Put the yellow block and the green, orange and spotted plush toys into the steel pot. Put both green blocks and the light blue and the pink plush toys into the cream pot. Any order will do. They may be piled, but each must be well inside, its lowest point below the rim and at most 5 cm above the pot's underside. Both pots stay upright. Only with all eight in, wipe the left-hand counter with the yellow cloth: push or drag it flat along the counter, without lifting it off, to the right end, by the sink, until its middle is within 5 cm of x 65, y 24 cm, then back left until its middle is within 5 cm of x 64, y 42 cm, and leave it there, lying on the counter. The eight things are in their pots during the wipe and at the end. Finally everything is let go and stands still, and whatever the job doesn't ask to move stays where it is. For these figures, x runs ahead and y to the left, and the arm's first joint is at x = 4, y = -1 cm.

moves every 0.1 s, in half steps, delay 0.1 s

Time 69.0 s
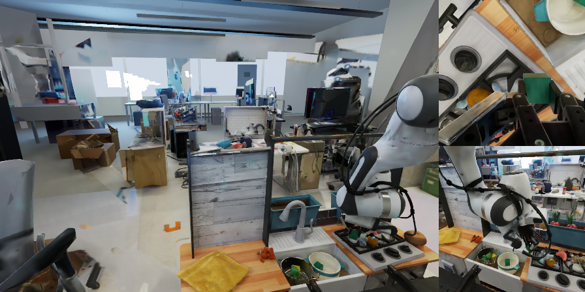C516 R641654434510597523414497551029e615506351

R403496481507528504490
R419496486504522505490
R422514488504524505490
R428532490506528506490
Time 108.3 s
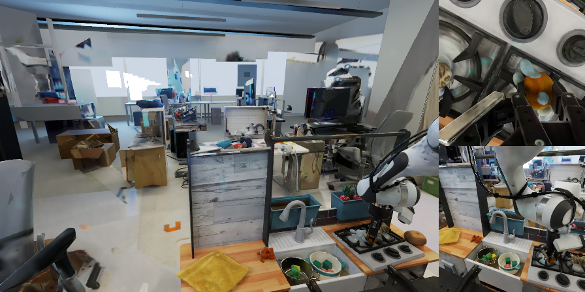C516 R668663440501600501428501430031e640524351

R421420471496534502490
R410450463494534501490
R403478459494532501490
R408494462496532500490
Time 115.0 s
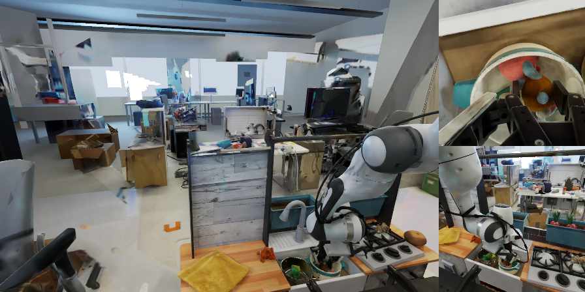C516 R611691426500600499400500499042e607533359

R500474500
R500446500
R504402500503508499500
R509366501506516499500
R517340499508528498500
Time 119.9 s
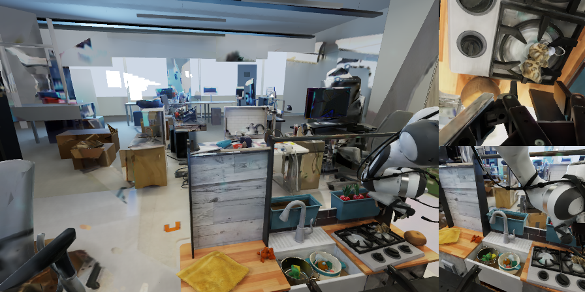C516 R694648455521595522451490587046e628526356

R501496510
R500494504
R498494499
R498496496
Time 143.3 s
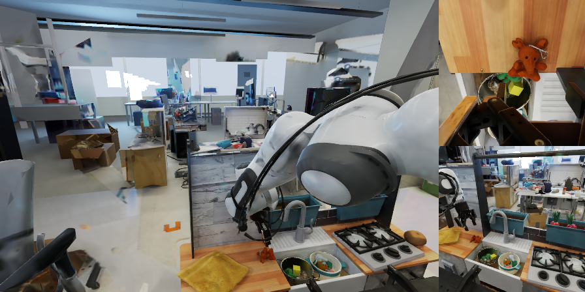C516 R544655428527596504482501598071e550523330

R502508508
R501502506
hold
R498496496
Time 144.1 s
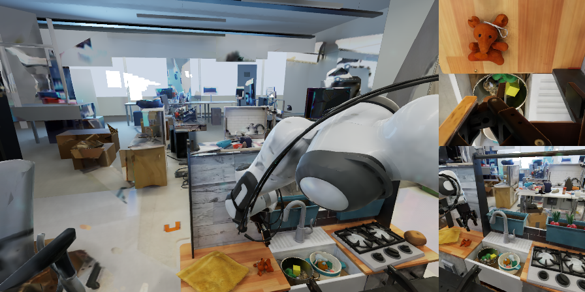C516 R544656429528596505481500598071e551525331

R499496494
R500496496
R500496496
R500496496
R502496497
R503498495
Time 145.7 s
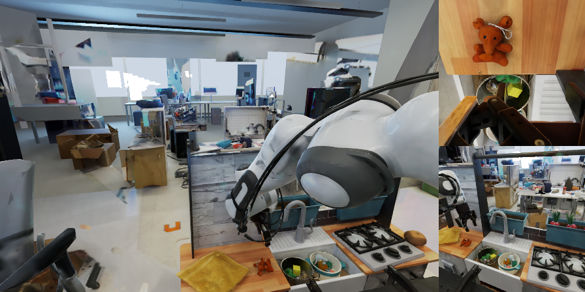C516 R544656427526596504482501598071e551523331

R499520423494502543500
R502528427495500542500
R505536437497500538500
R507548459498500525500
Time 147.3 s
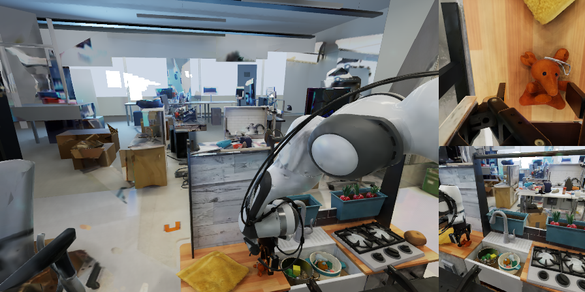C516 R543673410501600497483503599071e559520338

R507530526506500502500
R505528525506500502500
R506526523506500502460
R506526523506500502460
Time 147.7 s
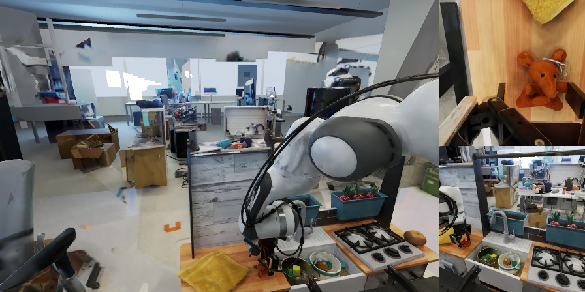C516 R543674410501600498483502599067e559521339

R508524522504500500460
R508518517503500499460
R507510512503500499460
R507510504501500498460
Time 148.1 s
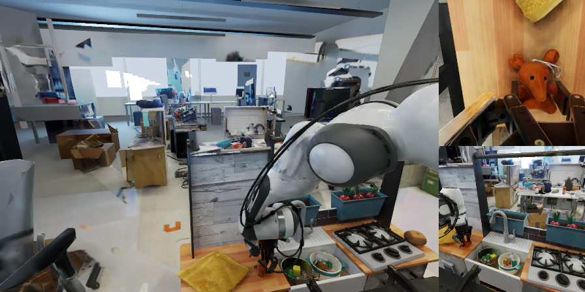C516 R543676413500600500483500599045e559523339

R506510499500500500460
R506510499498500499460
R506510499
R507510497
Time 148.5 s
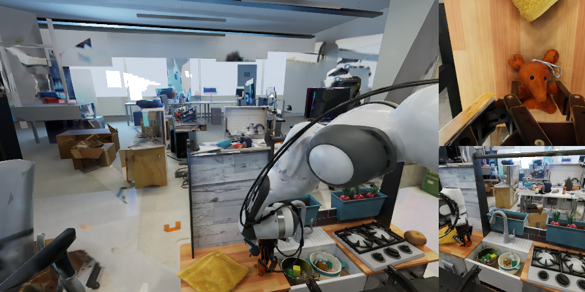C516 R543676413499600500483500599045e559524339

R507510497
R506510494
R506510494
R506510494
R506510494
R506510494
R506510494
R506510494
R506510494
R506510494
R506486494
R506460494
R517422496499488497490
R528384497498474499490
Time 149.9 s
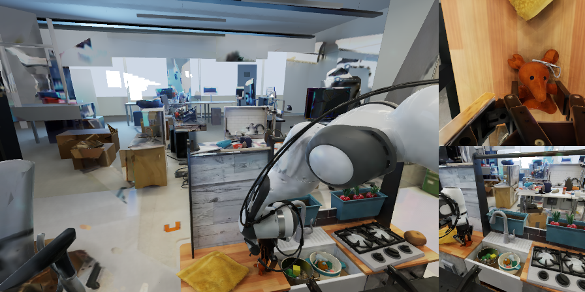C516 R544675415499600501482499598044e560522339

R552382493497466498490
R576392485495462497490
R576422475492468497490
R588448474491470496490
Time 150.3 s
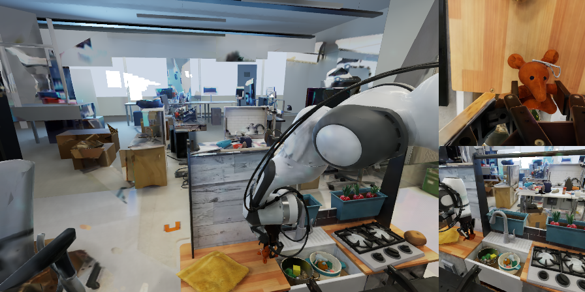C516 R550662420499600504466496594044e563515339

R593466477491468496490
R596474481492466497490
R595484485493462500490
R595492490493460500490
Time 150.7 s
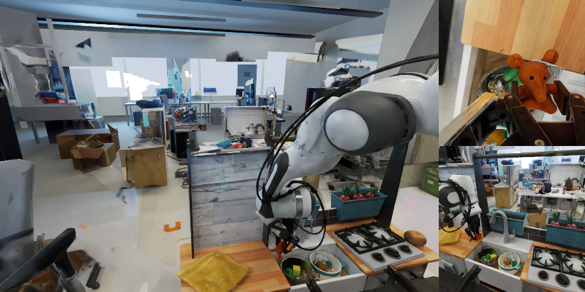C516 R562661421500600502454498589044e569511342

R580494490496464500490
R566516490497464501490
R551538488498464499490
R539554487498466499490
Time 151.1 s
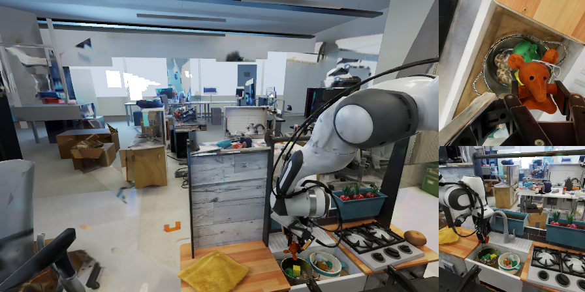C516 R576664423499600500438499578044e578512347

R529574488499466497490
R518582495499466497490
R510580499498470499490
R502572504500478500490
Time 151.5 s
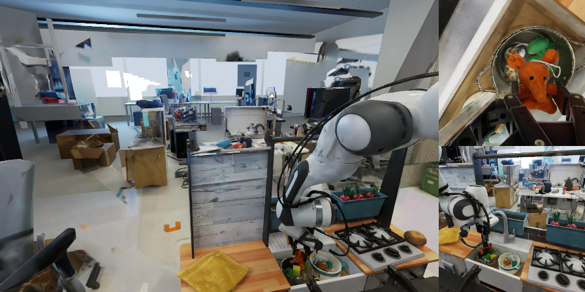C516 R581675421500600499427500568044e582519351

R500560507500486500490
R497548508501492498490
R497538508
R496522507
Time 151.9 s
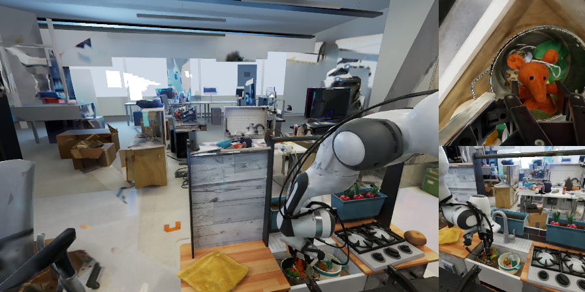C516 R582684421500600499424500565044e583526353

R495518504
R496514502
R496514502
R497514501
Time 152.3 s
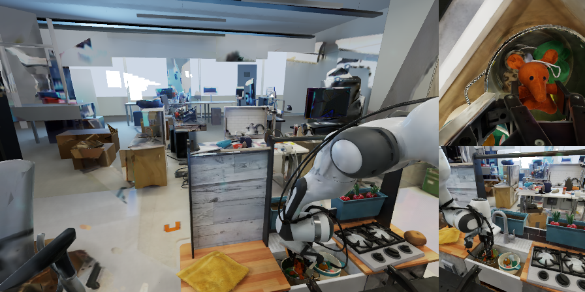C516 R581687422500600500423500564044e583530354

R497516501
R497514501
R497510501
R497502501
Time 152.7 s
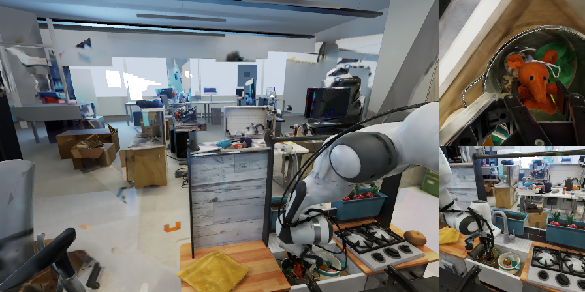C516 R581691422500600500423500564044e583533354

R497498501
R497494501
R497494501
R497494498
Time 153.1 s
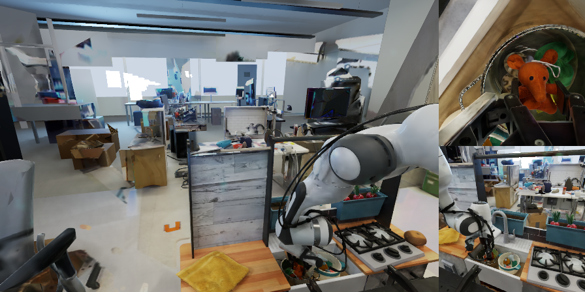C516 R581691422500600500423500564044e583534354

R497494498
R499494497
R499494497
R499494497
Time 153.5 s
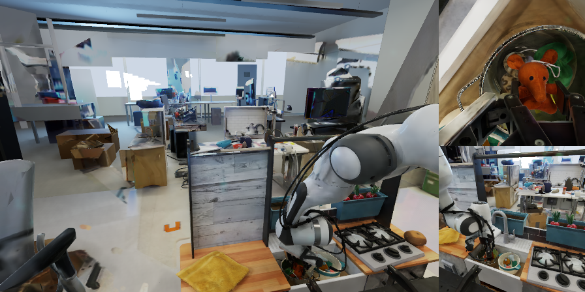C516 R581691422500600500422500563044e583534354

R499494497
R499494497
R499494497
R500494496
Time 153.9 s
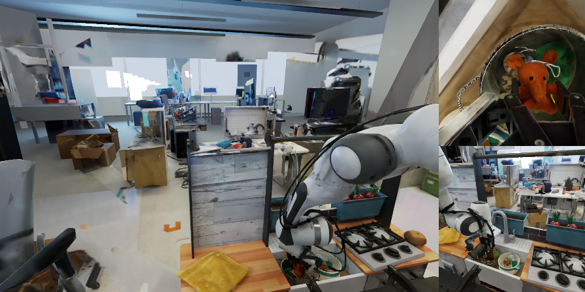C516 R581691422500600500423500563044e583534354

R500496496
R502498494
R502498494
R502498494
R500498496
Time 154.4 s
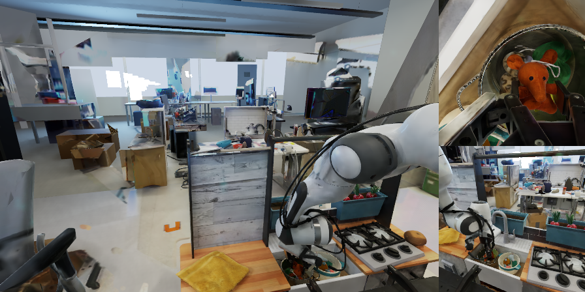C516 R581690422500600500423500564044e583533354

R500498496
hold
hold
hold
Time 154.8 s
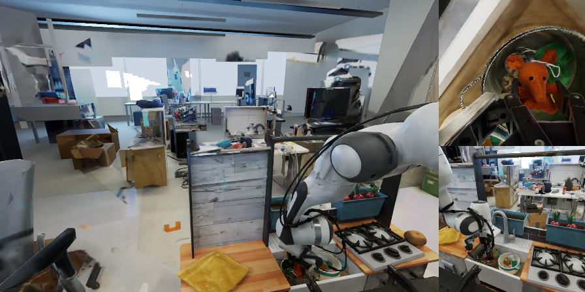C516 R581690422500600500423500564044e583533354

hold
hold
R499502502500500500514
R499502502500500500511
R499502502500500500511
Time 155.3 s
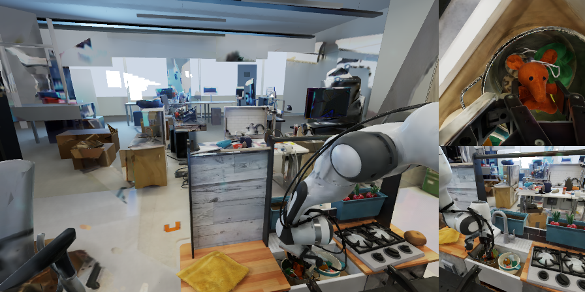C516 R581690422500600500423500564051e583533354

hold
hold
hold
hold
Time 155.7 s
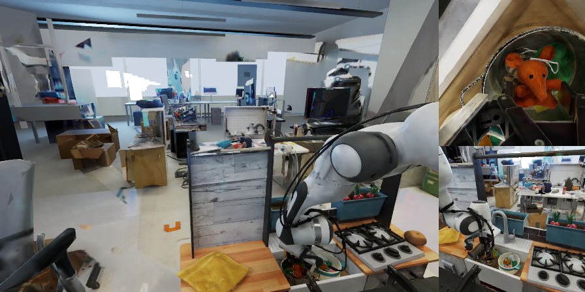C516 R581690422500600500423500564055e583532354

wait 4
R499474502
R499448502
R494404498500494500500
R491368492500488500500
R475344479498476499500
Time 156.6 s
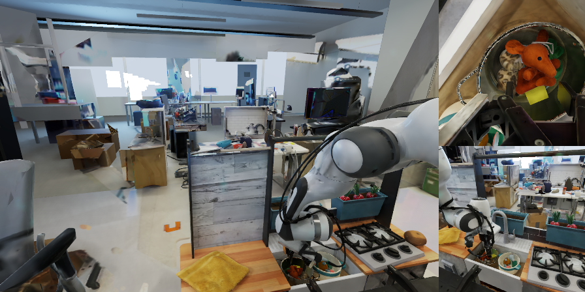C516 R579683424499600502422498563055e583526353

R463334469498468499500
R445366460498466499500
R432402454497466498500
R428436453498466496500
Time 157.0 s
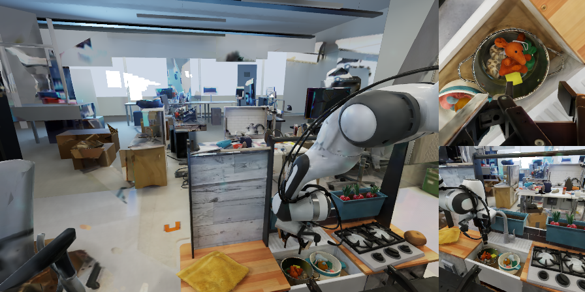C516 R572664424498600503415497553055e581512349

R449466460498474496500
R450484468499476497516
R445492474499478497516
R433494478501476498512
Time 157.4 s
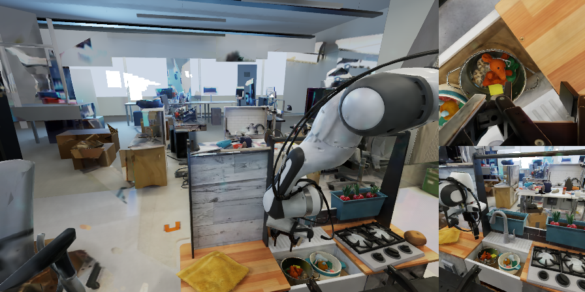C516 R559659419499600502409498541068e576506344

R443494482501480498500
R433494486501478498500
R427494488503478499500
R417494492503476499500
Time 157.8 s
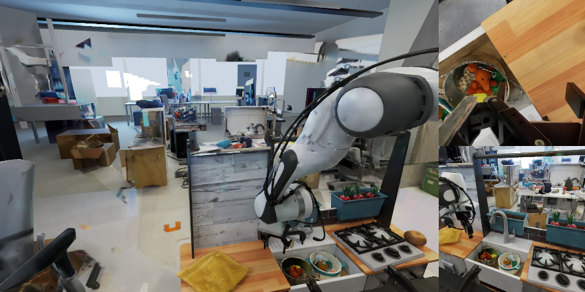C516 R549658415499600502405498532070e572506341

R432496494503480499500
R428498497503480499500
R425502495501480498500
R415504495501478498500
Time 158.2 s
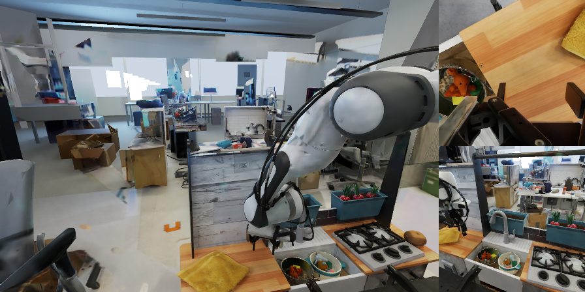C516 R537657413498600504403498523070e567507338

R430506498500482500500
R425510499501482498500
R423512498501482498500
R413514499501480498500
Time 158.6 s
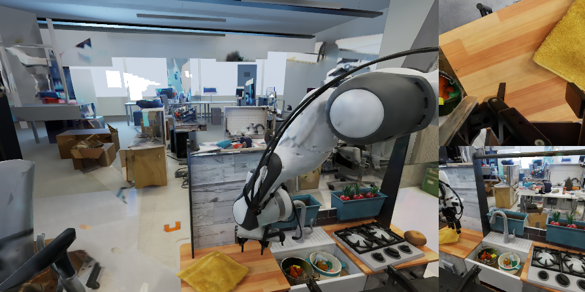C516 R527656410498600504401497515070e564507336

R428514501501484498500
R423514501503482499500
R419516500503482499500
R411516498503480499500
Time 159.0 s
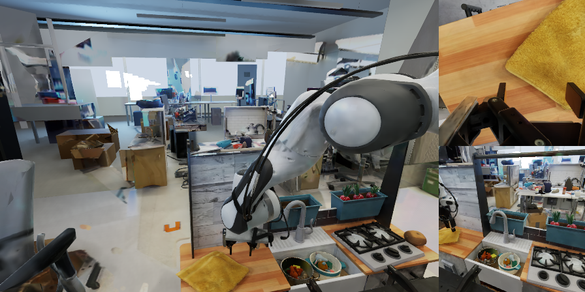C516 R515656408497600505400497506070e560510334

R426516500501484498500
R428524501501484498500
R436532504501484498500
R442536505501484498500
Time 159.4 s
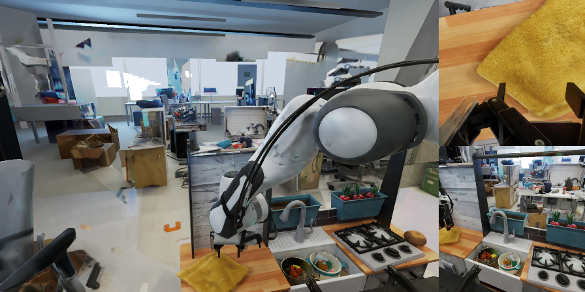C516 R503657406497600505400497496070e556514333

R446536506501486498500
R455534507501488498500
R467526510501490498500
R475524510500492500500
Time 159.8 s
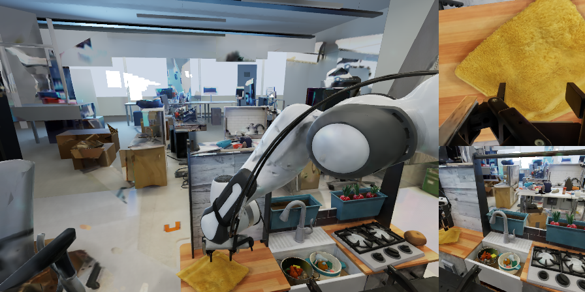C516 R497660405497600505400497491070e554518332

R477524509500492500500
R480524509500492500500
R478524508500492500500
R478526508500490500500
